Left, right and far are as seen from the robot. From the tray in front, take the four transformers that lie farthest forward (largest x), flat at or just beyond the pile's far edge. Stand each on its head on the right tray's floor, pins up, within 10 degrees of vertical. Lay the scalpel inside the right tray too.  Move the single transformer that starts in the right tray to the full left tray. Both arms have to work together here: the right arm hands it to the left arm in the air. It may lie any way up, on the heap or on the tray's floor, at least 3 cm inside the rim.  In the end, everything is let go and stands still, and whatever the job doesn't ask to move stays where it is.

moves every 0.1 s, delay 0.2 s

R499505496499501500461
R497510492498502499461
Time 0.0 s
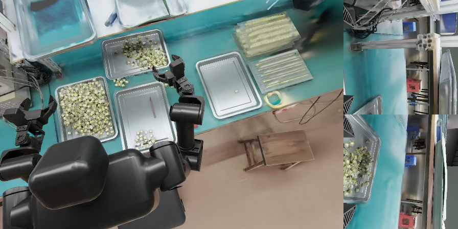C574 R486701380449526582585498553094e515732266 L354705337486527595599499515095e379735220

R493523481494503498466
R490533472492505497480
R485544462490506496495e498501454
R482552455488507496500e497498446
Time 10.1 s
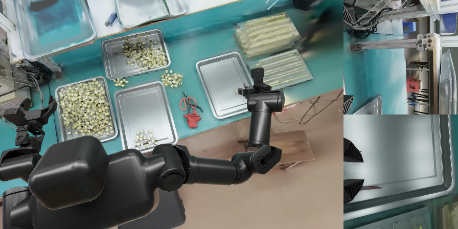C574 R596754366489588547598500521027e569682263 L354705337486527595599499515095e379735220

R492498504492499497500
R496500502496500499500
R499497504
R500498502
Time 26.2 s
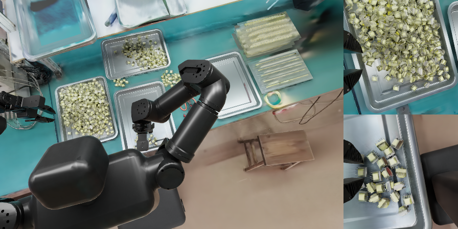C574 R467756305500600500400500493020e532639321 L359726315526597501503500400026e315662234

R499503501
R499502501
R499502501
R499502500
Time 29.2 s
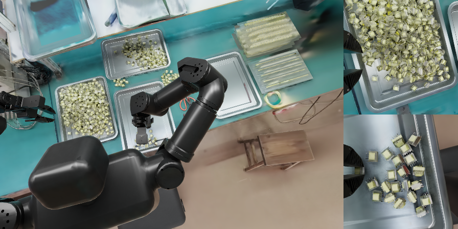C574 R465757313500600499400500492011e530640322 L359726315526597501503500400026e315662234

R499500500500500500518
R499500499497500500515
R499499499495500500506
R499498502489500500500
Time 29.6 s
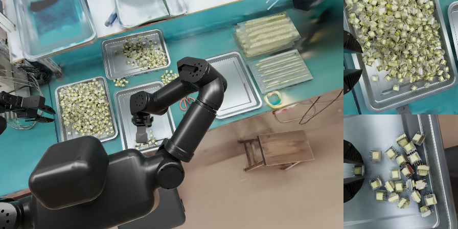C574 R465757313500600499400500493024e530640322 L359726315526597501503500400026e315662234

R499497501483500499500
R498498506479501498500
R499499505476501498500
R499500507476501498500
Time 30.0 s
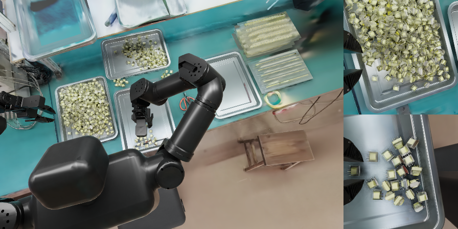C574 R465757312501598482400500492028e529641322 L359726315526597501503500400026e315662234

R499500506476501498500
R499501505476501498500
R500502504476501498500
R500503504477501498500
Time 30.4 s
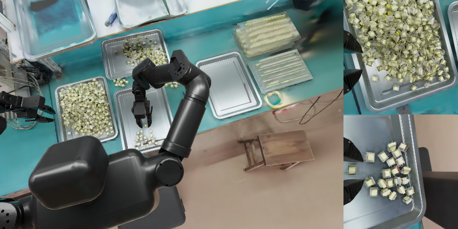C574 R465755312505582443400500492028e517652328 L359726315526597501503500400026e315662234

R500504503479501498500
R502505502486501498500
R502505501491501499500
R500502501496500500500
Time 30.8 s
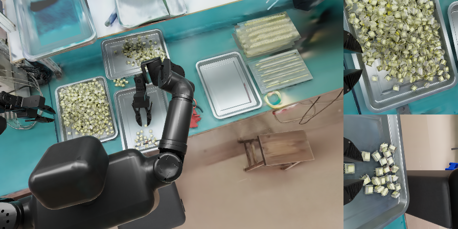C574 R464754312506559420400500492028e506670330 L359726315526597501503500400026e315662234

R500503499
hold
hold
hold
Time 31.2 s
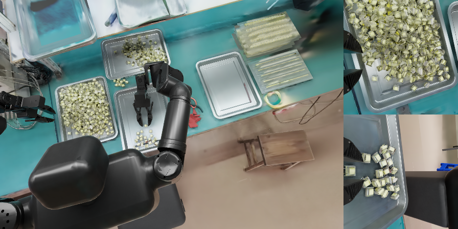C574 R465755312507555416400500492028e504676329 L359726315526597501503500400026e315662234

hold
R499500501
R500502502
R500506502
R500508501500501500500
R500506501
R500503501
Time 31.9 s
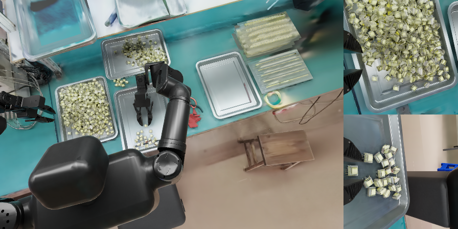C574 R465756313506555417400500492028e504677329 L359726315526597501503500400026e315662234

R500502500500500500472
R500501500500500500472
R500501500500500500481
R500500500500500500484
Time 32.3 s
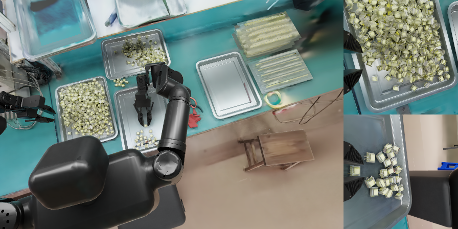C574 R465757313506555417400500493019e504678329 L359726315526597501503500400026e315662234

R500500500500500499484
R500500500500500499484
R500497500
R500493500
R501484501
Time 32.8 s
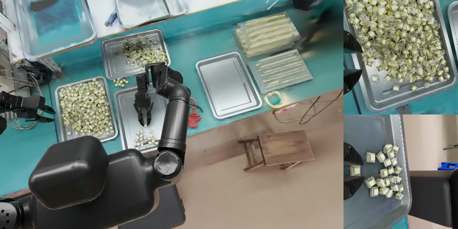C574 R465757313506555417400500493017e504678329 L359726315526597501503500400026e315662234

R502478501
R510476508504503498490
R519477514508505496490
R532483524514508493490
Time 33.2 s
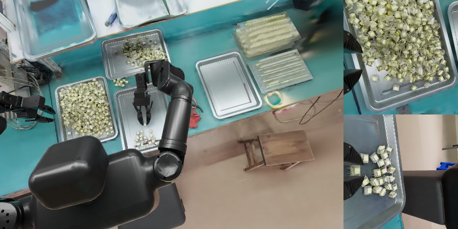C574 R466751314506555417400501494017e507671329 L359726315526597501503500400026e315662234

R540490530519510491490e536451492
R548494536521513489490e540453485
R551496538523514488490
R553498538523514488490
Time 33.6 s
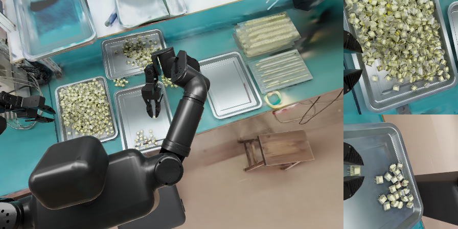C574 R480746325503573431401512508017e521654327 L359726315526597501503500400026e315662234

R551496537523513489490
R551497537523513489490
R550497537523514489490
R551498537523514488490e536495469
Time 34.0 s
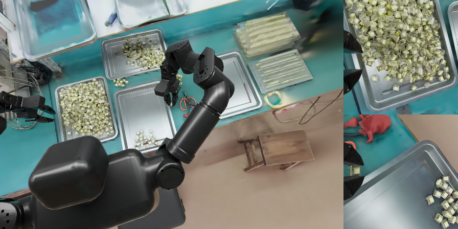C574 R502746342507591459409522534017e537641318 L359726315526597501503500400026e315662234

R551498536523513489490e533502470
R549498535522513490490
R550498536522514489490
R551499536523514489490
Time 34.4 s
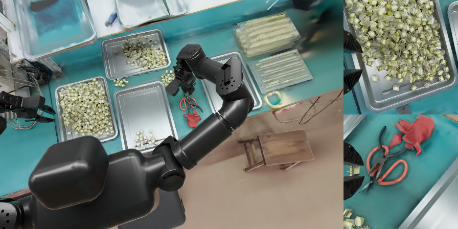C574 R522746356518598487420522556017e550638307 L359726315526597501503500400026e315662234

R551500534523513489490
R545505530520512490490
R539510526517511491490
R528518517511508494490e499518508
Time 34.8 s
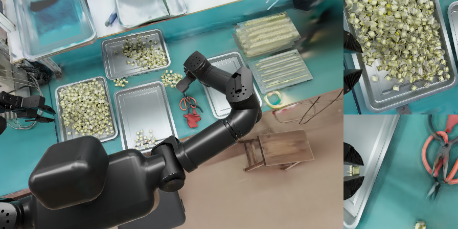C574 R547745375536591519439508579016e556640301 L359726315526597501503500400026e315662234

R519523511507505496490e497519510
R510524505504502498490
R503523500
R501515499
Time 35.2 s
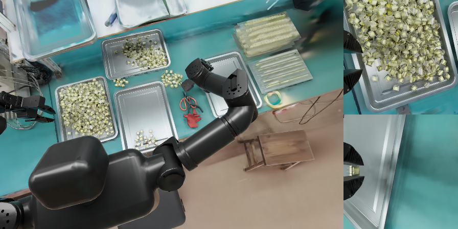C574 R557753383546584529447500585016e555646303 L359726315526597501503500400026e315662234

R501508499
R500503500
R500502500
hold
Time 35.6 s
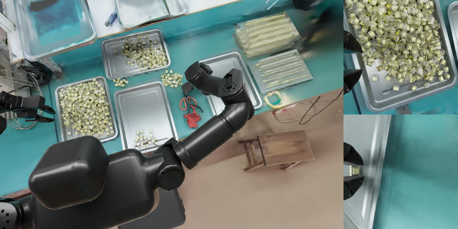C574 R558758382546584529447500585016e554649306 L359726315526597501503500400026e315662234

hold
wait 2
R500501501
R500503501
R500504500
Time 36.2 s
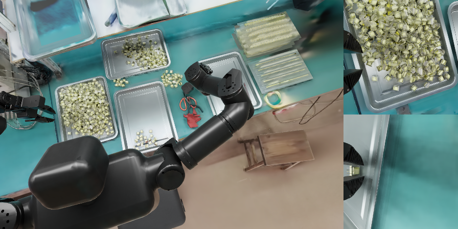C574 R558759382546584529447500585017e554649306 L359726315526597501503500400026e315662234

R500504499
R500500500
hold
hold
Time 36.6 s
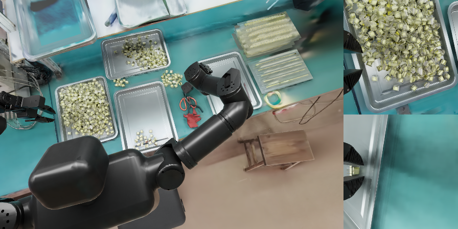C574 R558759383546583530447499585017e553649307 L359726315526597501503500400026e315662234

hold
hold
R501500500501500500514
R500500500501500500513
R499497500500500500510
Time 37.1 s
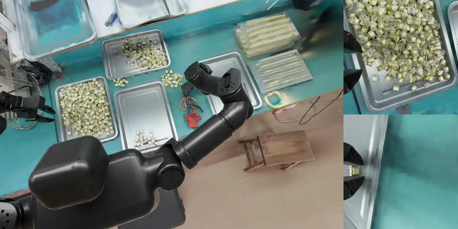C574 R558759383546584530447499585017e553649307 L359726315526597501503500400026e315662234

R499493500
R499485500
R499479499
R491476494497498503500
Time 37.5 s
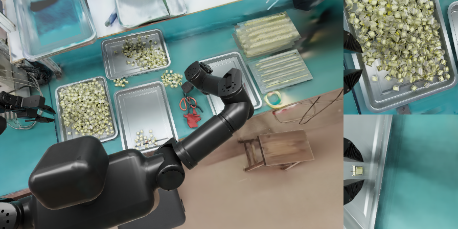C574 R558757383547584529447499585027e554648305 L359726315526597501503500400026e315662234

R483477488493495505500
R471483479488492507500
R462490470484490509500
R454496463481488512500
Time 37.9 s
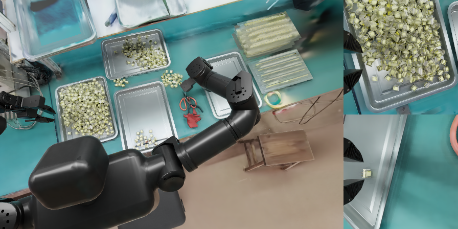C574 R555749379543587525445503583027e558645300 L359726315526597501503500400026e315662234

R450499459478487513500
R450500459478487513500
R451500461478487512500
R451502458477487512500
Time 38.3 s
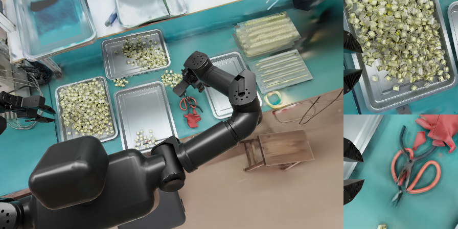C574 R536747363525597503430516569027e558642299 L359726315526597501503500400026e315662234

R451502458478487512500e480504524
R452503457477487512500
R451504457477486513500
R452504457477486512500
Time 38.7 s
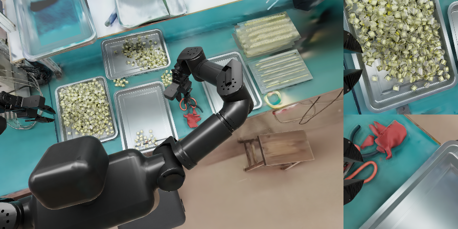C574 R512747342507595468413521544027e549641309 L359726315526597501503500400026e315662234

R452504456476487512500
R452504456476487512500
R453505456477487512500
R459508462480488510500
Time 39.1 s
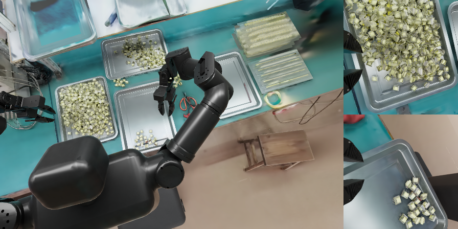C574 R493747325500581441404515522027e536647320 L359726315526597501503500400026e315662234

R465511468483490509500
R477513478489494506500e478535506
R486514486493497503500
R493510494497499502500
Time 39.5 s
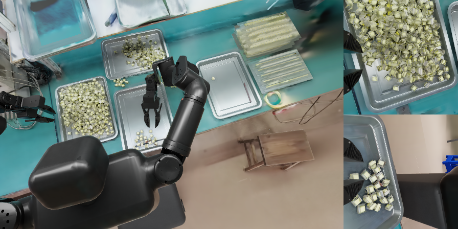C574 R474749308501559419400502500027e519662328 L359726315526597501503500400026e315662234

R498508498
R499504500
R499502499
hold
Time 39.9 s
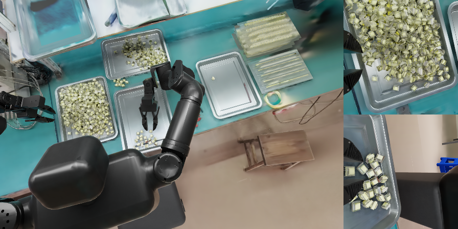C574 R472753306501555417400500498027e516669329 L359726315526597501503500400026e315662234

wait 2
R500504500
R500506500
R500510500
R500513500
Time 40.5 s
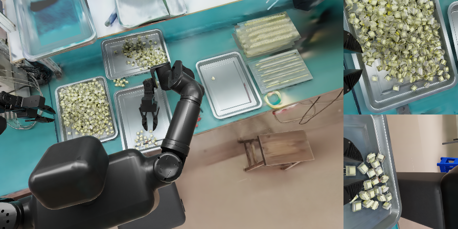C574 R472753306501555417400500498027e516669329 L359726315526597501503500400026e315662234

R501510499
R500506500
R499503500500499500472
R500501500500499500472
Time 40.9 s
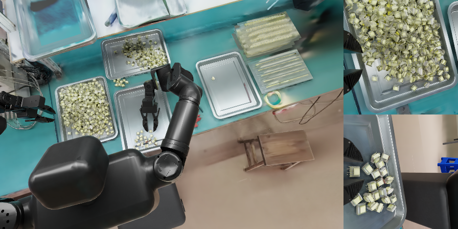C574 R472758306501555417400500498027e514673328 L359726315526597501503500400026e315662234

R500500500500500500481
R500500500500500500484
R500500500500500500484
R500500500500500500484
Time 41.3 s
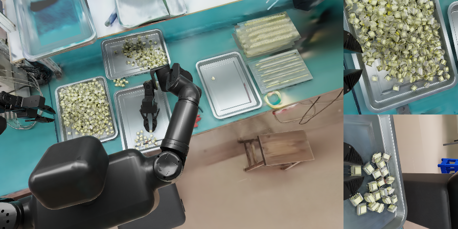C574 R472758306502555417400500497016e514673328 L359726315526597501503500400026e315662234

R500496500
R500493500
R501484502
R503477502501501499490
R512476509506502498490
R521477514510503497490
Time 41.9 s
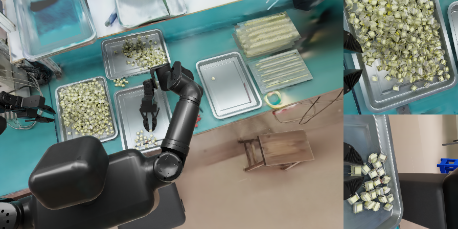C574 R472754306502555417400500498016e516669328 L359726315526597501503500400026e315662234

R535484524517505495490
R545491531522507494490
R551495535525508494490
R553497537526508493490
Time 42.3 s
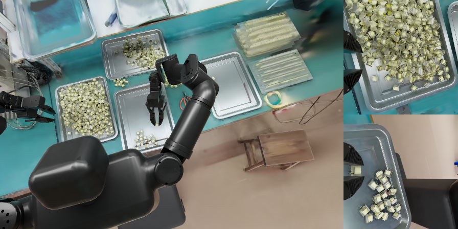C574 R481747312502567426400505502016e527656326 L359726315526597501503500400026e315662234

R553497538526509493490
R553498538527509493490e555509446
R553498537527509494490e552528441
R550498537527509495490
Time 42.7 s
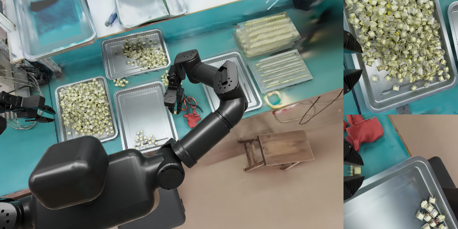C574 R508747331505592461403514520016e551649307 L359726315526597501503500400026e315662234

R550498538527509494490
R550498539527509494490
R550496541528508495490
R552496540528508494490
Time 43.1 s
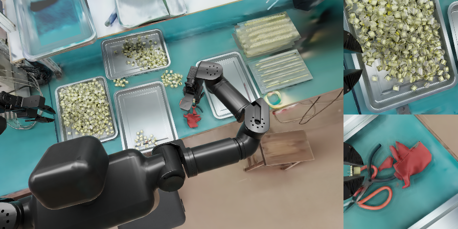C574 R532748347514599499408513537016e568667283 L359726315526597501503500400026e315662234

R548501535525508494490
R543505531522507495490
R532513522516505497490
R523520514511504498490
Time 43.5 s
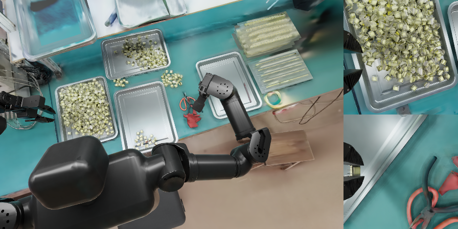C574 R554748364525590535414504551016e568684268 L359726315526597501503500400026e315662234

R511524505505502498490
R502525499
R499516500
R500510500
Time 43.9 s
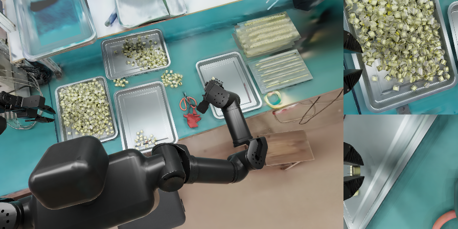C574 R562756369530583546416500555017e567690263 L359726315526597501503500400026e315662234

R500505501
R500503500
R499503500
R499503499
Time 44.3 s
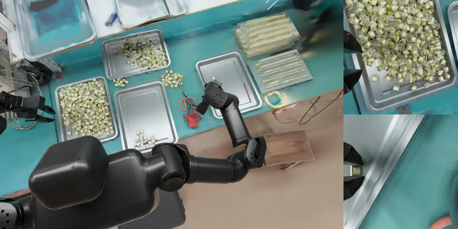C574 R562759369530583546416500555017e566690263 L359726315526597501503500400026e315662234

R499503499
R499503499
R499503498
R500502498
R500502498
R500502498
R500502498499500501514
R500502499499500501512
R499498499499500500510
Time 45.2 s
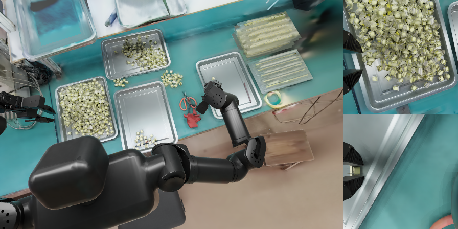C574 R562759369530583547417500555017e566690263 L359726315526597501503500400026e315662234

R498494499
R498484500
R500474502
R491470498499501503500
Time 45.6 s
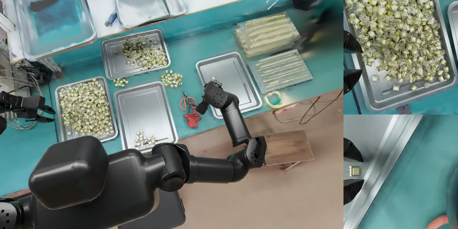C574 R562758368530584545417500555027e567690263 L359726315526597501503500400026e315662234

R483471492496502506500
R469479485492503510500
R458486478489504513500
R448492473487505516500
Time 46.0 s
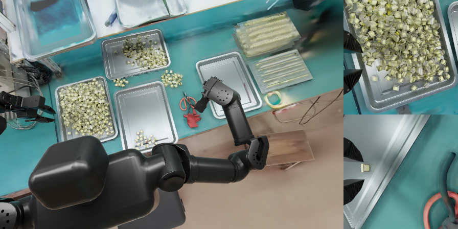C574 R556749364525589538418498557027e567688264 L359726315526597501503500400026e315662234

R442497469485505518500
R440499467484505518500
R441499467483505518500e502492507
R440499466483505519500e503490507
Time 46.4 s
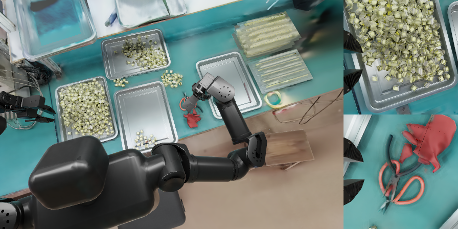C574 R534748350503599516425492565027e567688266 L359726315526597501503500400026e315662234

R442500464483505518500
R441501463483505518500
R440499465483505518500
R440499466483505519500e499500506
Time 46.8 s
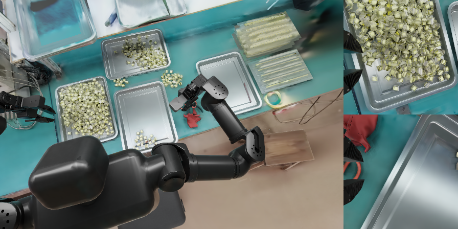C574 R509748335475596490433490574027e567687268 L359726315526597501503500400026e315662234

R440499466483505519500e498503505
R443501464483505517500
R441500464483505518500
R448502469485504517500
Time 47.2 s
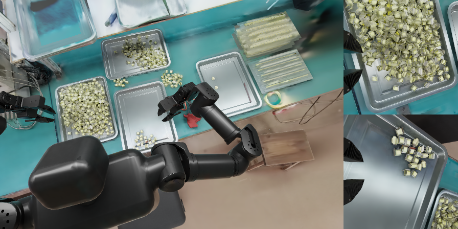C574 R483748320448580470442493581027e565690269 L359726315526597501503500400026e315662234

R456505475487504514500
R471508484491503509500
R482510491495502506500
R492508498498501503500
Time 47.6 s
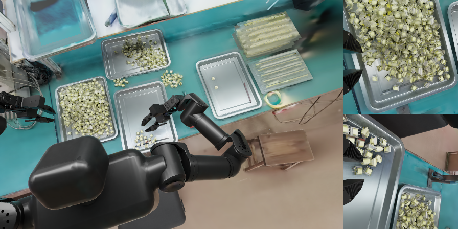C574 R463750307430559459448499586027e560700266 L359726315526597501503500400026e315662234

R498506501
R500502503
R500500502
R501499503
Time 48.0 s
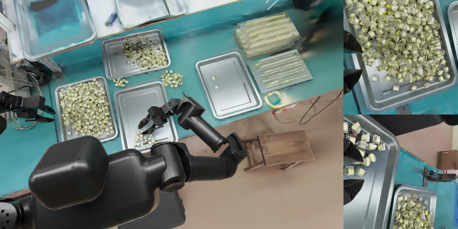C574 R460753305428554457450500586027e558704265 L359726315526597501503500400026e315662234

R501499503
R501499503
R500499502
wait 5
R501502500
R501505500
R501509500500499500500
R500512499
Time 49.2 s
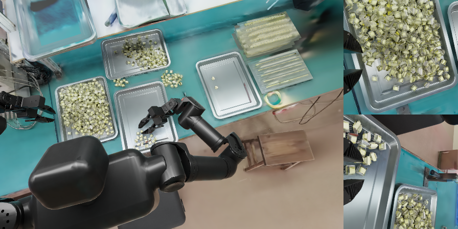C574 R460754306428555458450500586027e557705265 L359726315526597501503500400026e315662234

R500510499
R500506498
R500503499500499500472
R499501499500499500472
